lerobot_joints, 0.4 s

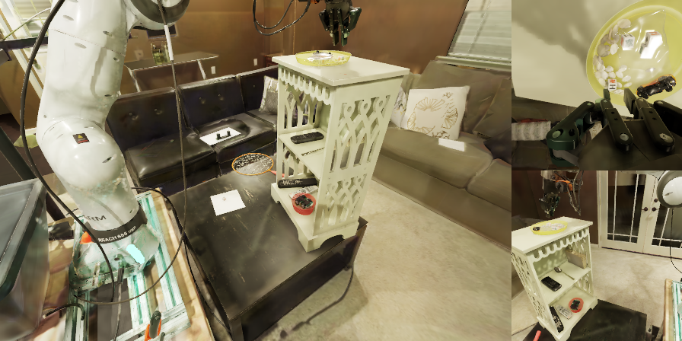R joints 17 27 -18 -60 9 106 -4, 769 63 804, 34 3 -94, -10 99 0, 28. Camera 117 -530 894, 39 72 -58, 87 -50 -4
{"j1.pos": 16.8, "j2.pos": 27.5, "j3.pos": -17.8, "j4.pos": -59.5, "j5.pos": 8.5, "j6.pos": 106.1, "j7.pos": -4.3, "grip.pos": 32}

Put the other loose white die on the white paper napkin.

{"j1.pos": 16.9, "j2.pos": 27.8, "j3.pos": -17.7, "j4.pos": -60.3, "j5.pos": 8.4, "j6.pos": 107.2, "j7.pos": -4.1, "grip.pos": 31}
